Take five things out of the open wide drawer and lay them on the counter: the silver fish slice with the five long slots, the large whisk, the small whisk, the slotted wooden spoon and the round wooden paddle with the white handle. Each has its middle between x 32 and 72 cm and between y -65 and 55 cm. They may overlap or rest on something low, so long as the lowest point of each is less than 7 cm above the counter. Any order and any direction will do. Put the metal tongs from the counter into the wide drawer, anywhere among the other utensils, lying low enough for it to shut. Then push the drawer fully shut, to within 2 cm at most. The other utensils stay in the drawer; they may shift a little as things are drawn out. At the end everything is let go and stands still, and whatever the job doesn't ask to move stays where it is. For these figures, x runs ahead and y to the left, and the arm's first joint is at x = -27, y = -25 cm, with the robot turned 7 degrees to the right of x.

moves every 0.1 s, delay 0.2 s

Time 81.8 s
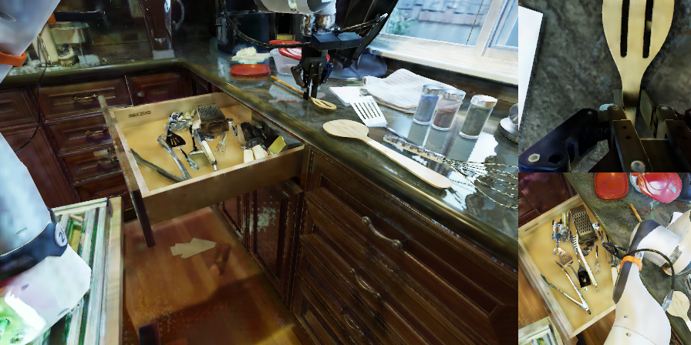C533 R535571462501600500409501458019e464479368

hold
hold
hold
hold
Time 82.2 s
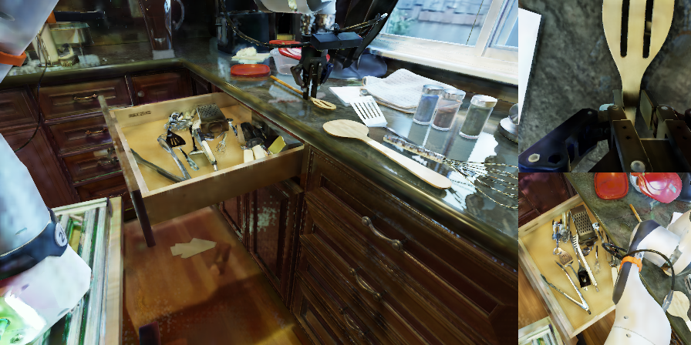C533 R535571461501600500409501458019e464479368

hold
R500500501500500500514
R500500501500500500512
R500499501500500500512
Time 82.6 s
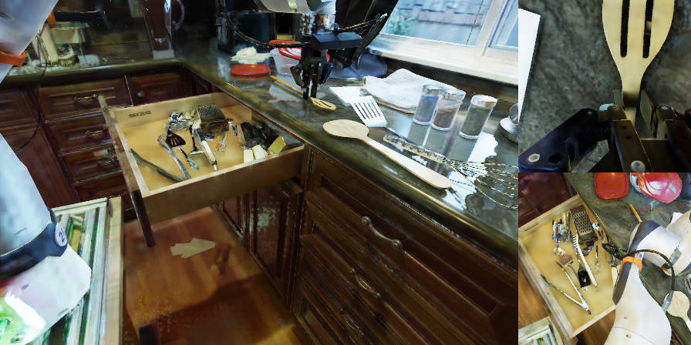C533 R535571461501600500409501458019e464479367

hold
hold
hold
R500493500500501500500
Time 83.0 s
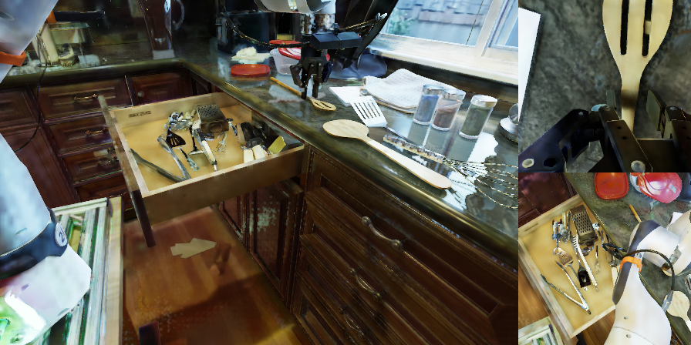C533 R535570461501600500409501458031e463478367

R499486500500502500500
R492473501500505500500
R484463501499506501500
R461465502499508502500
R440472502498510502500
R418485503498512502500
